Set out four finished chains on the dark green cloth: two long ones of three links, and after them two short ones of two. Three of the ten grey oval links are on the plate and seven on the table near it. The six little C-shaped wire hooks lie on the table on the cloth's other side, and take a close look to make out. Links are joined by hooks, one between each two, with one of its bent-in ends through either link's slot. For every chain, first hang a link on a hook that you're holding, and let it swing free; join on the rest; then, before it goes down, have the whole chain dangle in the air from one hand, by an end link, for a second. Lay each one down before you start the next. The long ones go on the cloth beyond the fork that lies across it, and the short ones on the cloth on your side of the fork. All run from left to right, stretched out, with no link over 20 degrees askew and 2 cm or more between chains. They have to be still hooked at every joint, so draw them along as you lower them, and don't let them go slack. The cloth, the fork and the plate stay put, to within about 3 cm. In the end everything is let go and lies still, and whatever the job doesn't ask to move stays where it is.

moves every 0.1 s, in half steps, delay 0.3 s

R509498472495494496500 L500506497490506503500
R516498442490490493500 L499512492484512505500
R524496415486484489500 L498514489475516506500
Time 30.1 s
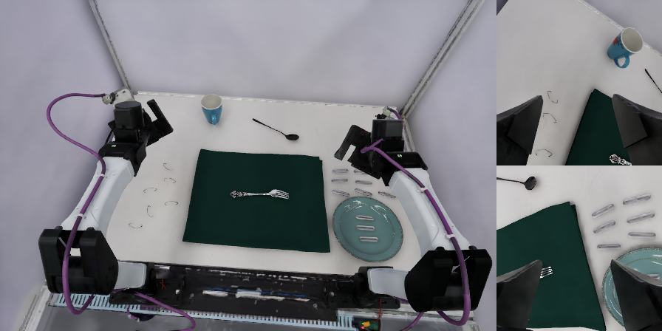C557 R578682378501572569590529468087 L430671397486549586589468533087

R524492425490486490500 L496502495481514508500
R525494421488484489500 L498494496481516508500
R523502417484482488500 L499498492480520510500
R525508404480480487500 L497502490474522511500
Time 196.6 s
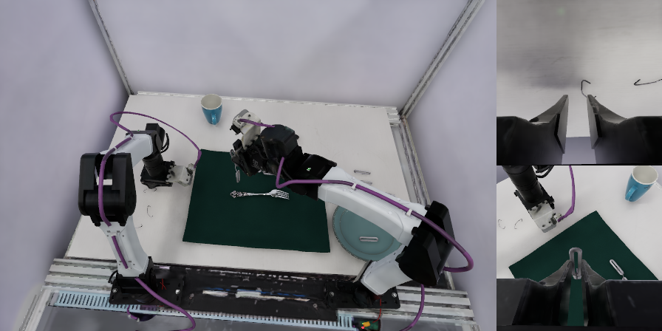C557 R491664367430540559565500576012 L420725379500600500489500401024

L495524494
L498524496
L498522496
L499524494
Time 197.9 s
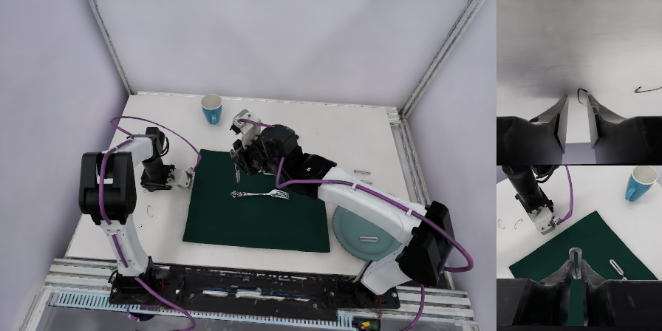C557 R491664367430540559565500576012 L420729377500600498488498401024

L498500499498500499494
L498500499498500499494
L498500499500500500488
L500500500500500500490
L500500500500500500491
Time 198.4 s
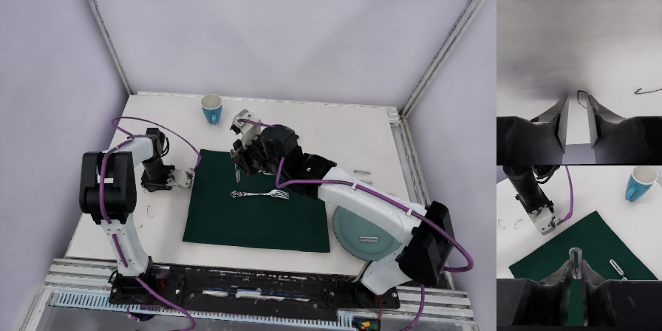C557 R491664367430540559565500576012 L420729377500600499488499401021

L500500500500500500494
L500500500500500500495
hold
hold
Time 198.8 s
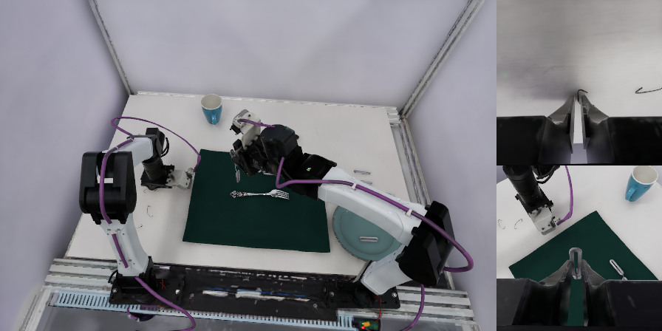C557 R491664367430540559565500576012 L419729377499600499488498401005

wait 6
L502486501
L502472501
R501504498502500501500 L506456502506492485500
R504508495 L510438500512486471500
R508514493506500505500 L522422501519478459500
R512518491507502508500 L534406501525476451500
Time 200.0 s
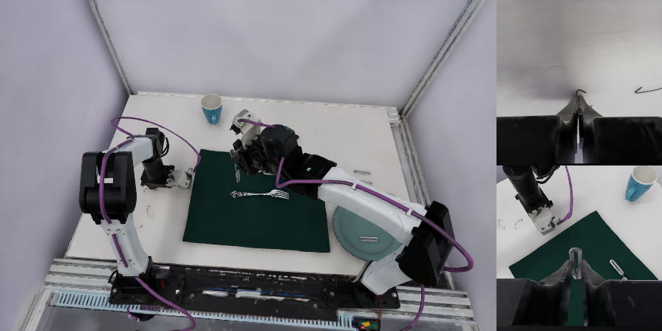C557 R491664367430540559565500576012 L419729377499600498488498401001

R516516489512502511500 L555402497525476447500
R516498489515502516500 L568408489523476442500
R516490489519500522500 L578416476519474442500
R514488488520500523500 L584422468517474440500
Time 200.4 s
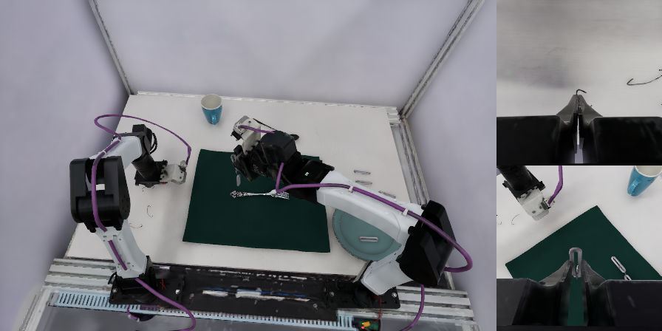C557 R492671367431541559565500576012 L420721377517598508499508400001

R514494488522500524500 L593422467517472440500
R514496488522500524500 L597418471519472439500
R510486493519500522500 L576434482516478452500
R508482493519500522500 L577434491518480453500
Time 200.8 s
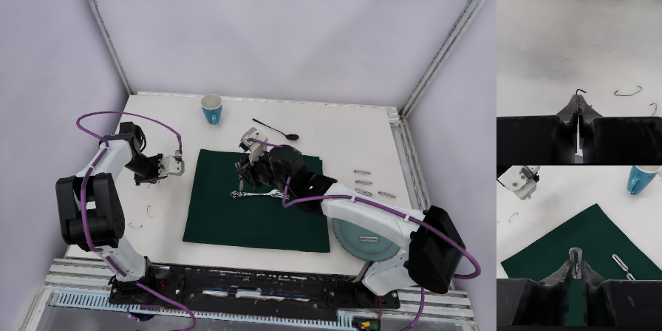C557 R495676364429534561565500576012 L429711373537591519513515402001

R508478493520500523500 L582434492519480452500
R509482492518500519500 L573442493517484458500
R513488490517500518500 L584430491519484454500
R512488491518500519500 L591424496522482451500
